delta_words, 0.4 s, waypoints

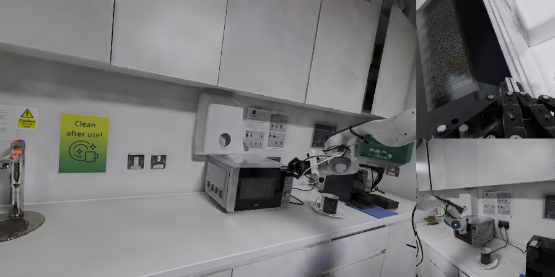R 445 233 1107, -86 27 43, 5 -80 59, 0. Camera 484, 1 10 99, 99 -12 0

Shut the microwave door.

R left 6 down 12 away 25 cw 3 tipright 2 open 1
